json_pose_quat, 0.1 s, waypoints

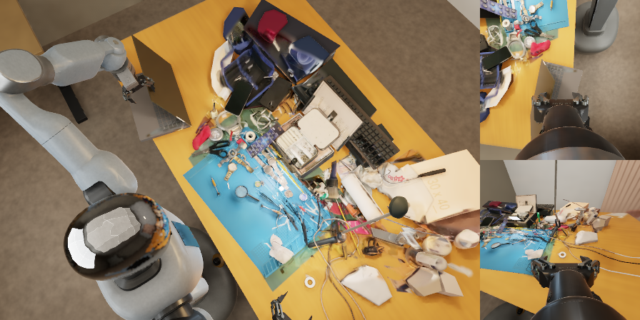R 300 -331 113, 78 22 -58, 25 -97 -3, 103. L 220 616 162, 13 1 -99, -99 -1 -13, 83. Camera 154 -192 1352, 19 30 -94, 84 -53 0
{"right": {"position": [0.300, -0.331, 0.113], "rotation": [0.070, -0.883, -0.104, -0.452], "gripper": 0.103}, "left": {"position": [0.220, 0.616, 0.162], "rotation": [0.050, -0.709, 0.703, -0.043], "gripper": 0.083}}

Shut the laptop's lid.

{"left": {"position": [0.184, 0.625, 0.132], "rotation": [0.056, -0.707, 0.704, -0.034]}}
